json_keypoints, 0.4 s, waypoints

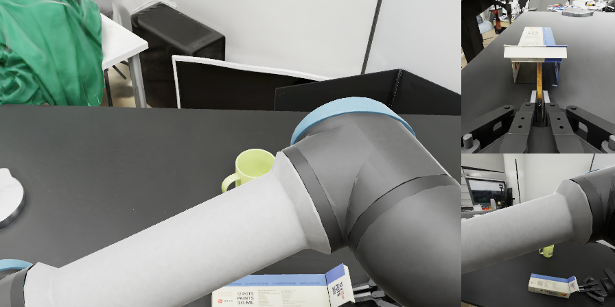R 383 -418 20, -5 93 -36, 100 5 0, 6. Camera -76 -201 821, 71 3 -70, 4 -100 0
{"arm": {"points": [388.5, -529.3, 63.7, 369.6, -418.3, 20.2, 395.5, -417.0, 20.2]}}

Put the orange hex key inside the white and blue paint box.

{"arm": {"points": [384.4, -463.6, 68.9, 368.2, -352.7, 24.8, 388.7, -351.6, 24.8]}}
